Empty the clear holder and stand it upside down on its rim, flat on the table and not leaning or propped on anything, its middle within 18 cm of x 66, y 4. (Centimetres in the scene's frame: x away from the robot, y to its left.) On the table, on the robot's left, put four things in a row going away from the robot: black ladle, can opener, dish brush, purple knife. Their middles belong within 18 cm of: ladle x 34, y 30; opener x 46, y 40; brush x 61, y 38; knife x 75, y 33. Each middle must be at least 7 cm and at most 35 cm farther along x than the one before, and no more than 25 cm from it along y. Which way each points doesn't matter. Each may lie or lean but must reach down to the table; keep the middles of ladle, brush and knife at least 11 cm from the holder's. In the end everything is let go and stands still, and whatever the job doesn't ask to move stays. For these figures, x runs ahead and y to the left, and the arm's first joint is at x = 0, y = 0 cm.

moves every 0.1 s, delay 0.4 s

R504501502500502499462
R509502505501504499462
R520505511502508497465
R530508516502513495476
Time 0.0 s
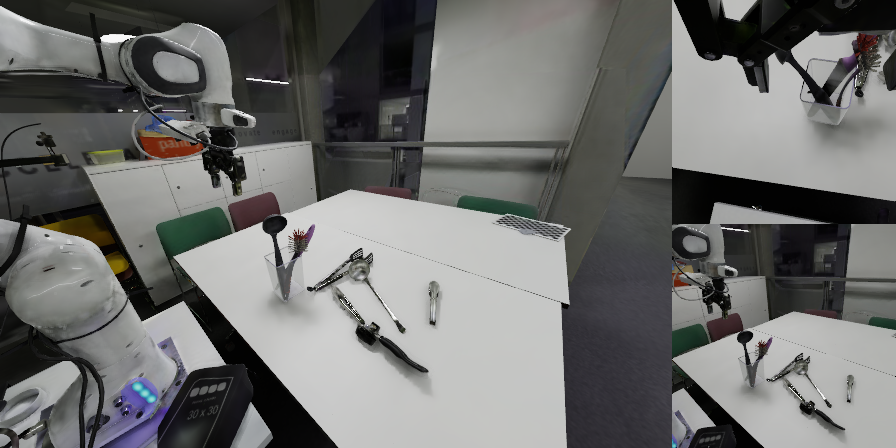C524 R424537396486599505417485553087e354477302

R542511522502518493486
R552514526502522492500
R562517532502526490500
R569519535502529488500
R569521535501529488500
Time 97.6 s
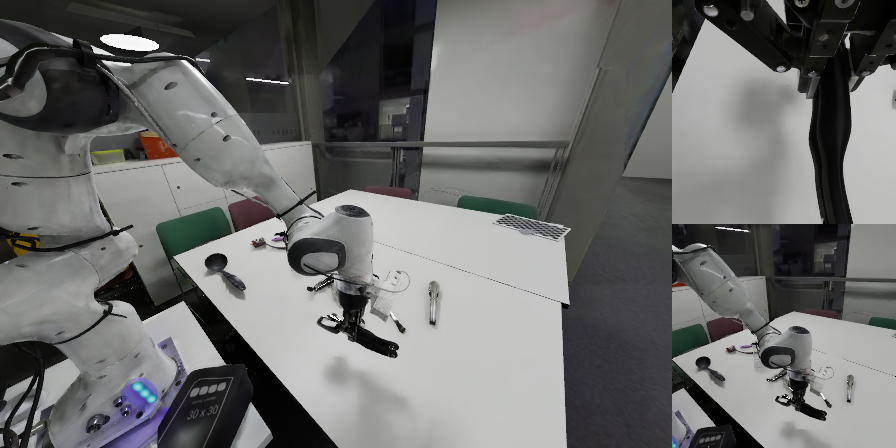C524 R503624352498600500452499412019e418482337

R429491558500503497490
R430492557500503496490
R432492557501503496490
R433493557501503496490
R434493556501503497490
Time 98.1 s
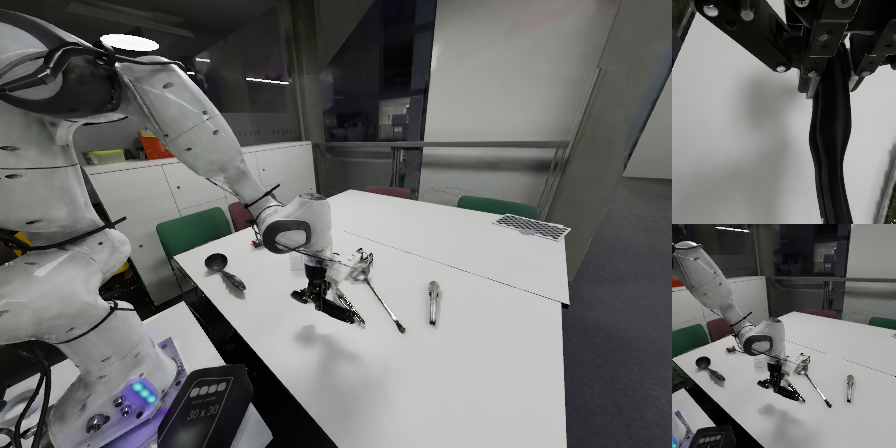C524 R479624379497600499450498413019e407477343

R435493556501503497490
R437494557501503497490
R438495557501503497490
R439495558501504497490
R441495561501504498490
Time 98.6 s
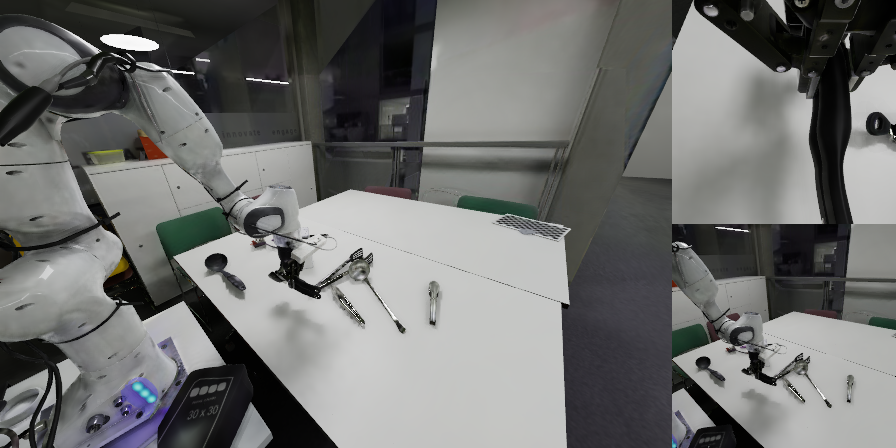C524 R454623404498600499448498414019e398475349

R442497563501503498490
R442500565500503499490
R441503566500503500490
R441504567500504501490
R441505568500504501490
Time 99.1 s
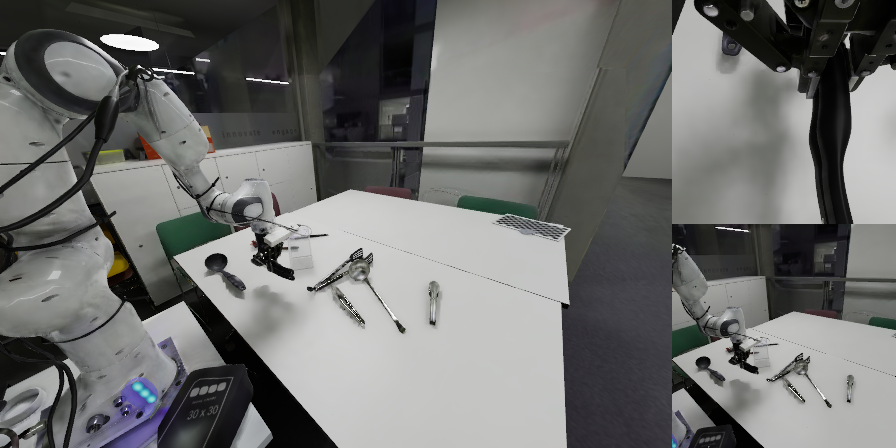C524 R430622428500600499446500416019e393475355

R441505568499503501490
R441505569499503501490
R443508567499503501490
R446511565499503501490
R454520556
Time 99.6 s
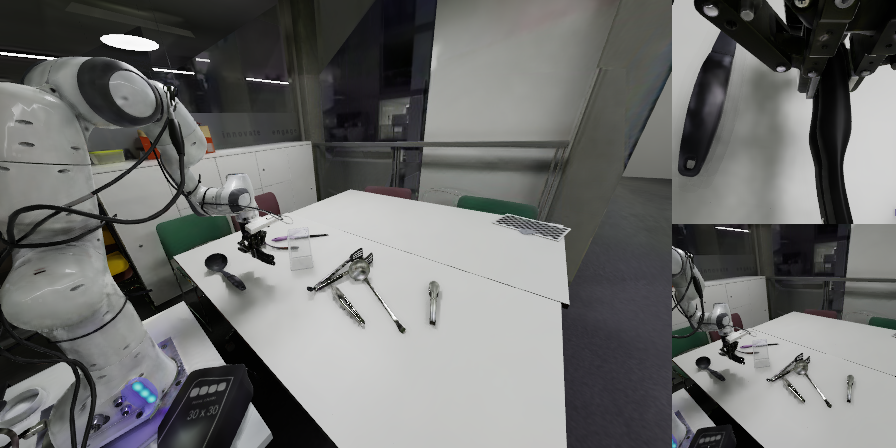C524 R406621452501600500444501417019e393479365

R461527550
R473534538
R481538530499502499490
R490539519
R495537512
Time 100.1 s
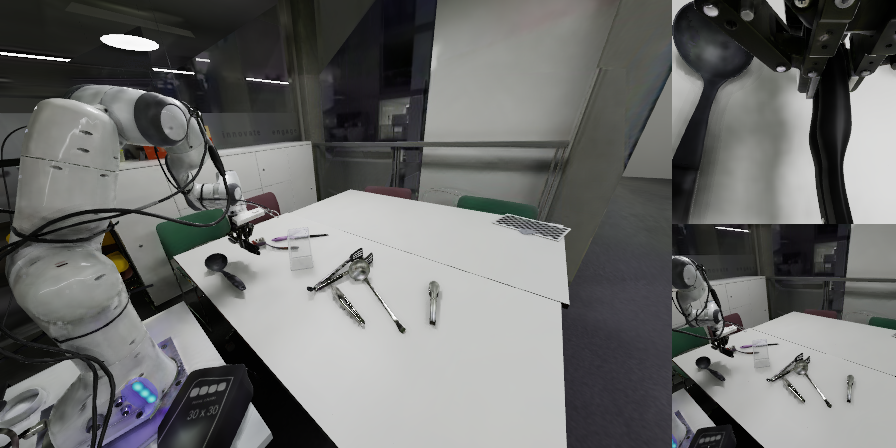C524 R385622475500600500442500419019e392488380

R498529508
R499522507
R499514506
R498509506
R498505505
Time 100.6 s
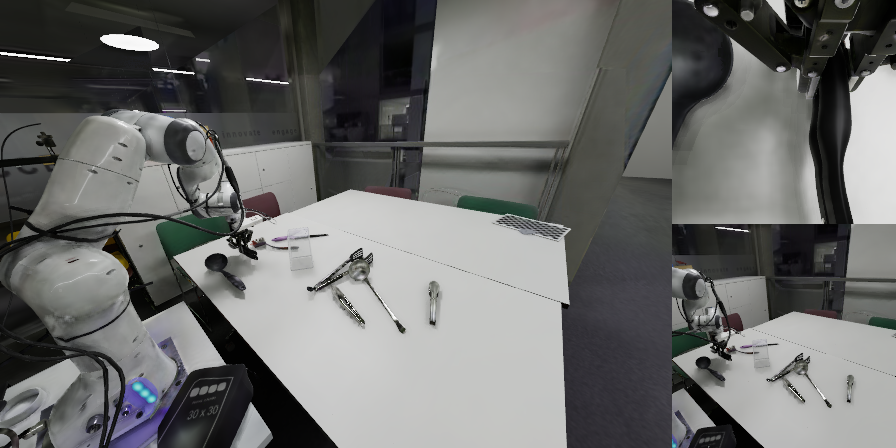C524 R378635483500600498441498420019e393499391

R498503504
R498502504
R498502503
R497504503502500499514
R497506502502500499507
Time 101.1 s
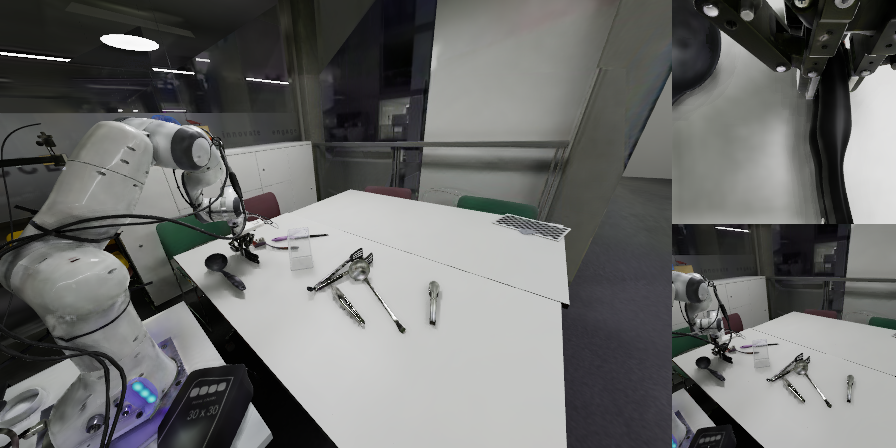C524 R379639483500600497440498420019e393502393

R498506501501500499515
R499507499500500500507
R500507499500500500515
R500507499500500500509
R501506499500500500529
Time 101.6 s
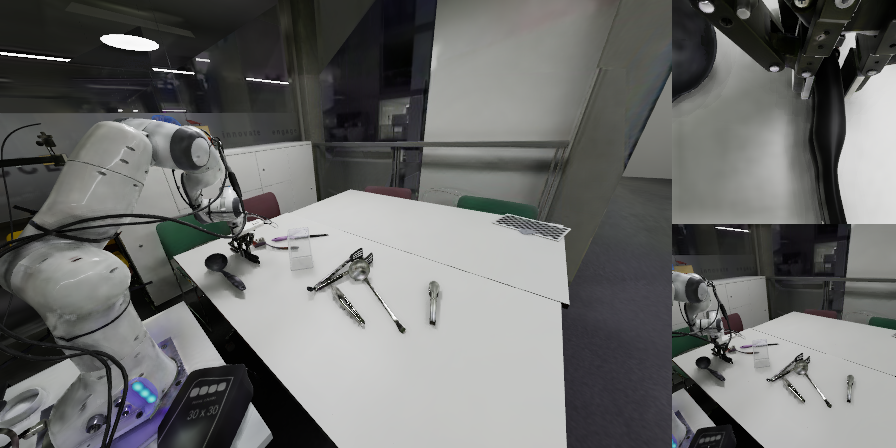C524 R378640485500600499440499420026e392502394

R500505500500500500522
R500505500500500500519
R500504500501500500509
R500504500
R500503499
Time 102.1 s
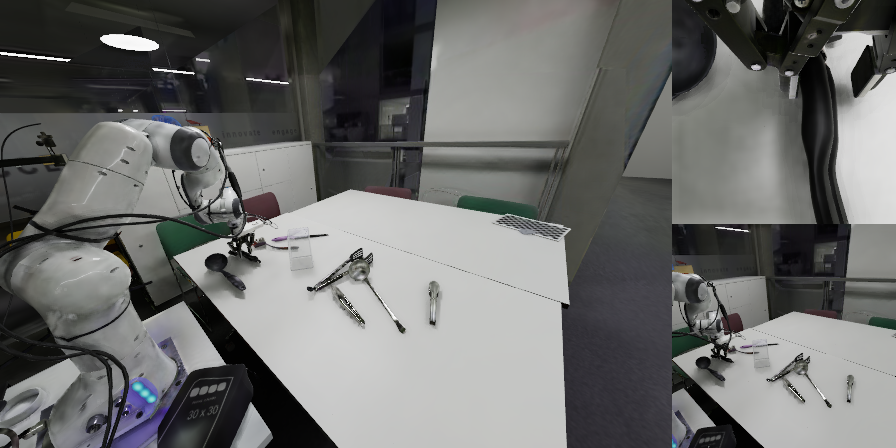C524 R378641484501600499440499420050e392503394

R500502498
hold
hold
hold
hold
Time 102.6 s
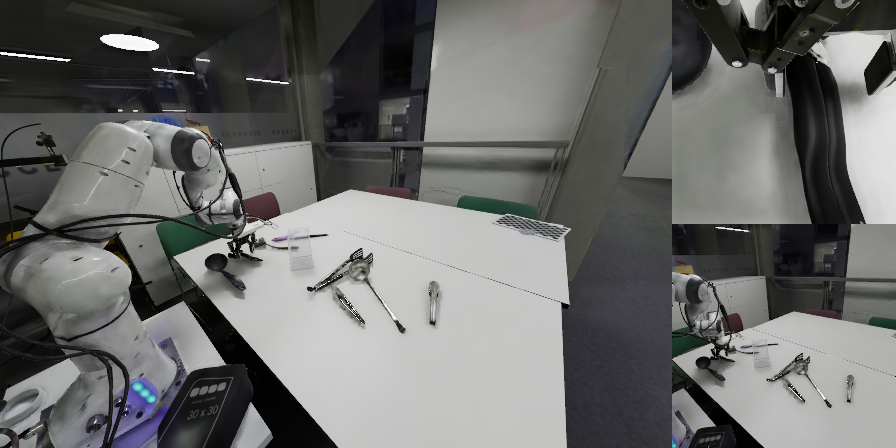C524 R378642485501600500440500420064e392503394

R500499498
R500499498
R500499498
R500499498
R500499498
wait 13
R500497499
R500493499
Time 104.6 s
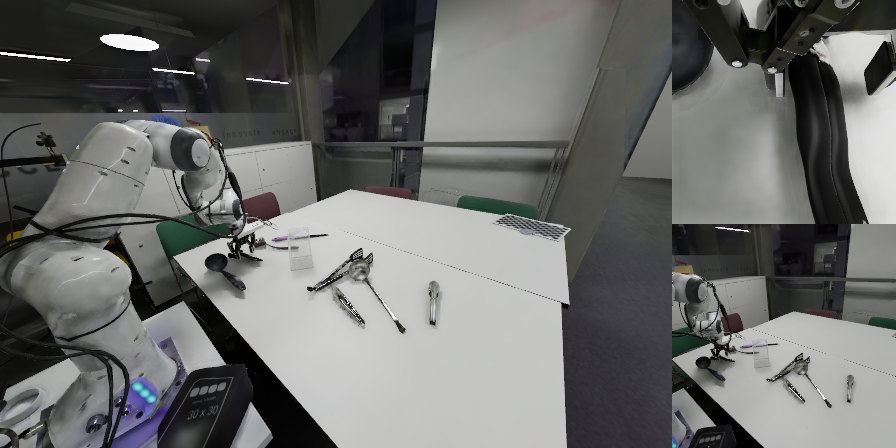C524 R378642484501600500440500420064e392503394

R499480499
R499467499
R498448498
R497432495
R496420494
R495415492497499502500
R495423491497498502500
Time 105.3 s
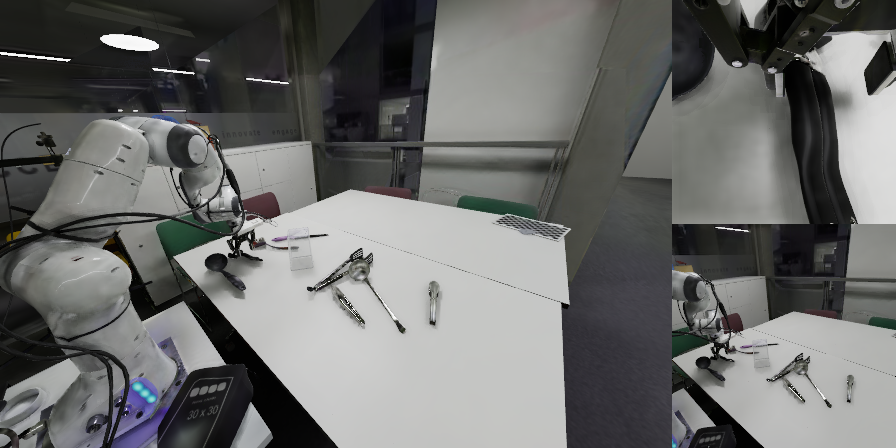C524 R379635486502600502440503420064e391499391

R494433491497498503500
R494453492497498503500
R494468494498497504500
R493484496498497505500
R493494497497497505500
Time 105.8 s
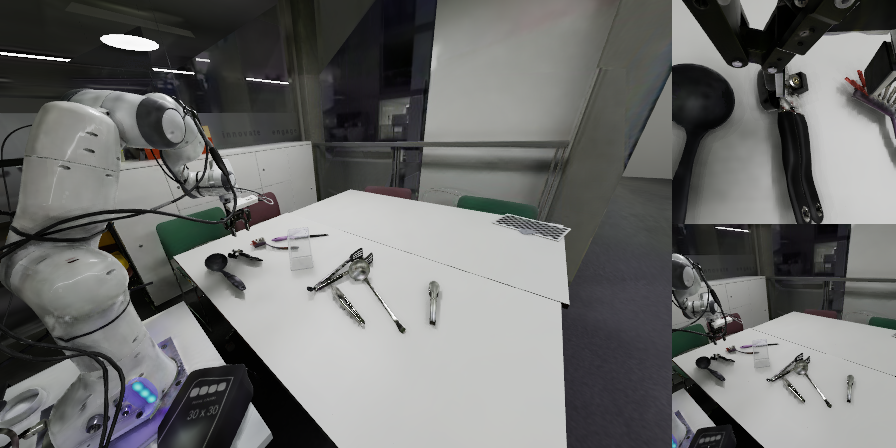C524 R380606486505600501439504421064e387487380

R493499497497498505500
R493500497497498505500
R492500498498498505500
R492500499498498505500
R494499500498498504500
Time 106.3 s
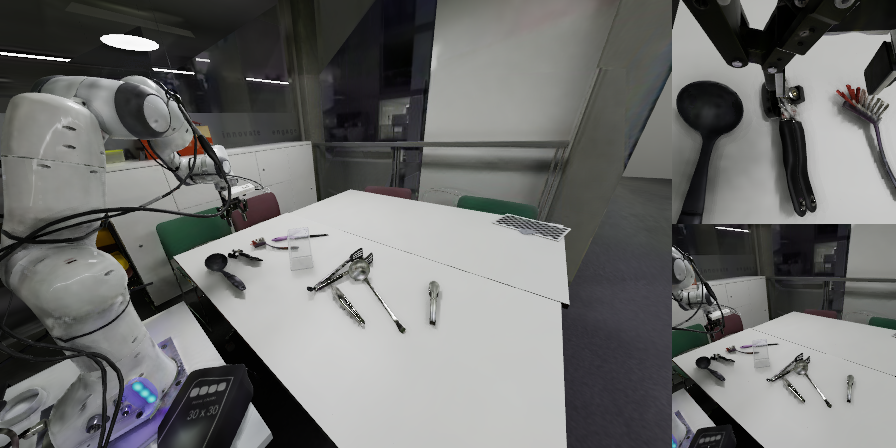C524 R380598485505600502439504421064e386483375

R496500501499498502500
R498500502
R499500503
R499500503
R500500503
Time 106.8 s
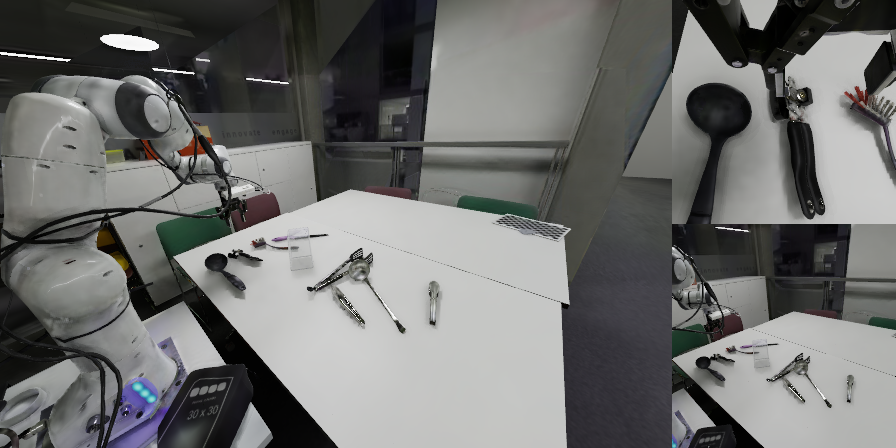C524 R378598483502600500440501420064e386483375

R500500503
R500501503
R500501502
R500502502
R500501501
hold
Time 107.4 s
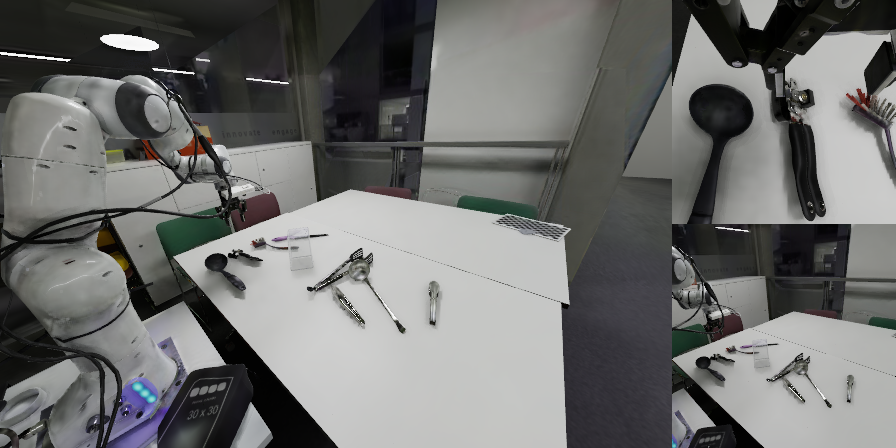C524 R378597484502600500441501420064e386483375

hold
hold
hold
hold
hold
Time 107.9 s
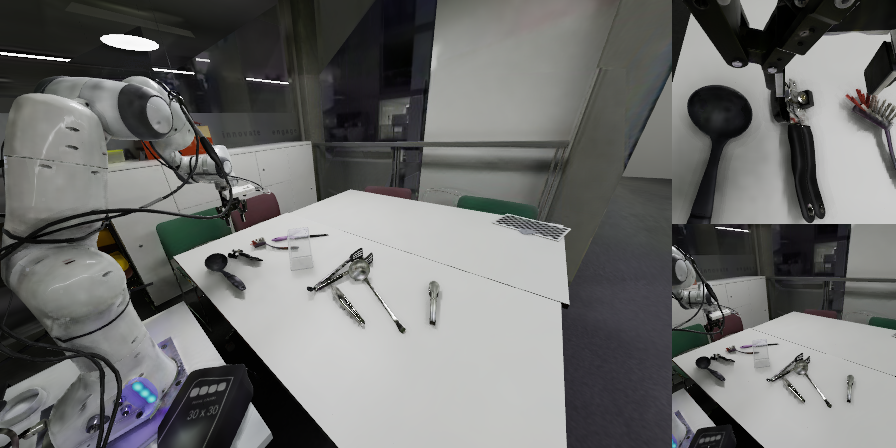C524 R378598484501600500441500420064e386484375

hold
hold
hold
hold
hold
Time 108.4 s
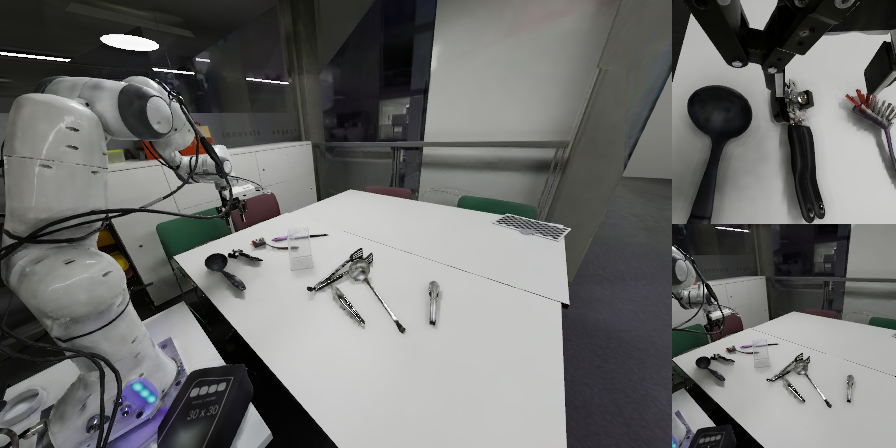C524 R378598484501600500441500420064e386484376

hold
hold
hold
hold
hold
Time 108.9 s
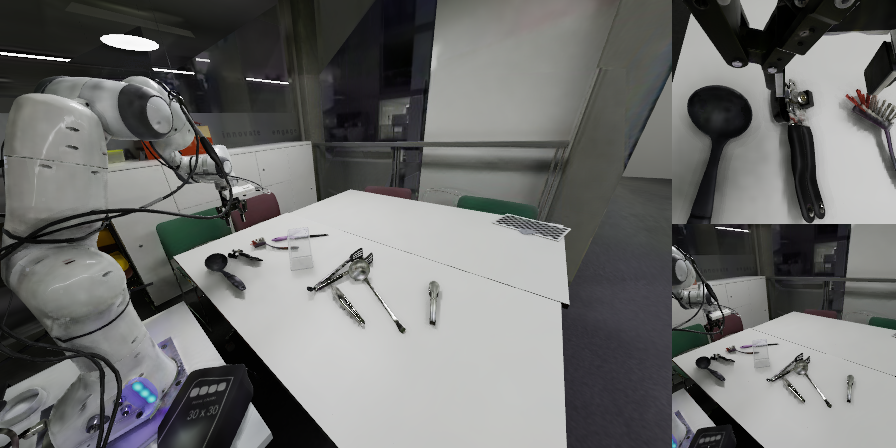C524 R378598484501600500441500420064e386484376

done
